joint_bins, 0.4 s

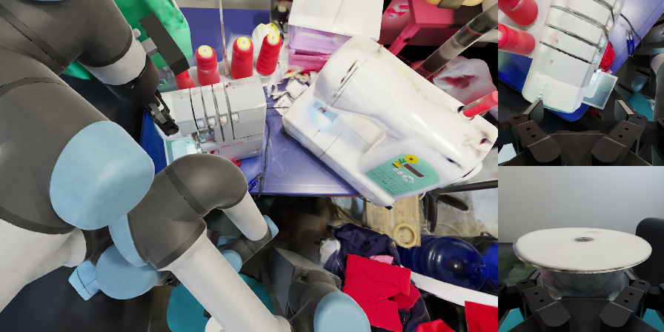R joints -126 -20 135 -123 -49 -174, -201 -1 192, -97 -20 -11, -20 98 0, 82. L joints -205 -119 115 -88 -91 17, 320 224 680, 2 -2 -100, -67 -74 0, 85. Camera 148 6 1112, 24 5 -97, 24 -97 1

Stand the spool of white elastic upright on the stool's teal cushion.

128 128 127 128 128 128 126 128 128 128 128 128 128 255
